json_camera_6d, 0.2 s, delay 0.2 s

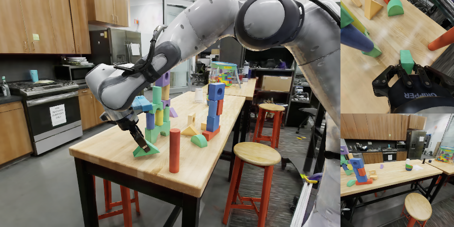R -96 131 761, 44 78 44, 34 31 -89, 37. Camera 399, 1 -95 -30
{"arm": {"position": [-0.096, 0.131, 0.761], "rotation": [0.831, -0.541, 0.130, 0.341, 0.310, -0.887], "gripper": 0.037}}

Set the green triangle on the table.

{"arm": {"position": [-0.103, 0.134, 0.764], "rotation": [0.832, -0.539, 0.132, 0.337, 0.301, -0.892], "gripper": 0.000}}
